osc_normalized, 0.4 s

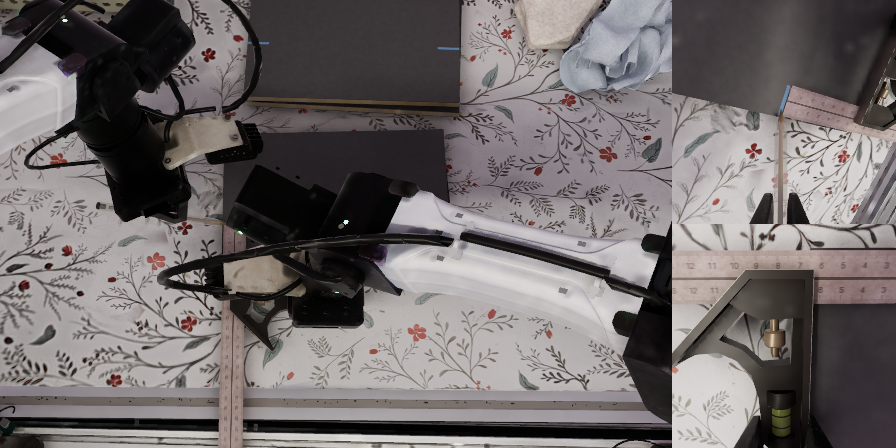R 181 35 38, -1 21 -98, 100 4 0, 26. L 257 173 74, -23 -21 -95, -90 -33 29, 7. Camera -7 -1 875, 30 1 -95, 1 -100 -1

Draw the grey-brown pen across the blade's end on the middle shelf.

[0.000, 0.000, 0.000, 0.000, 0.000, 0.000, 1.00, 0.016, 0.017, 0.081, -0.020, -0.005, -0.003, 1.00]
